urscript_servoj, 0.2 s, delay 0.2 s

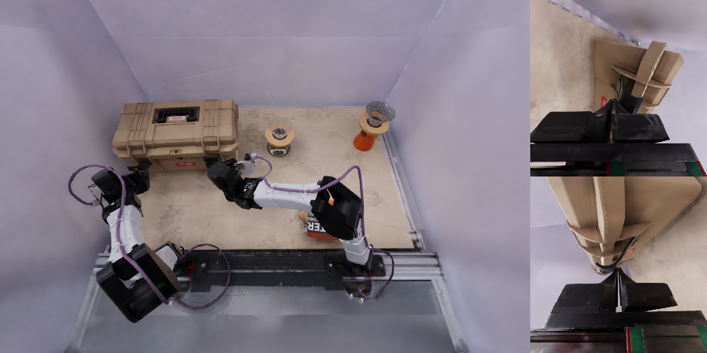R joints 66 118 85 6 39 102, 316 199 165, 85 37 -37, -30 -24 -92, 0. L joints 36 58 31 -7 11 -82, 296 436 144, 76 32 -57, 53 22 82, 0. Camera -110 11 854, 48 -1 -88, 0 -100 1
servoj([1.1459, 2.0654, 1.4822, 0.1048, 0.6844, 1.7784]) # right
rq_move(255) # right
servoj([0.6353, 1.0185, 0.5388, -0.1276, 0.1994, -1.4377]) # left
rq_move(255) # left

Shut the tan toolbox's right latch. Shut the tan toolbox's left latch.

servoj([1.0692, 2.1130, 1.5895, 0.0923, 0.6188, 1.7201]) # right
servoj([0.5529, 1.1396, 0.6698, -0.0788, 0.1068, -1.5043]) # left
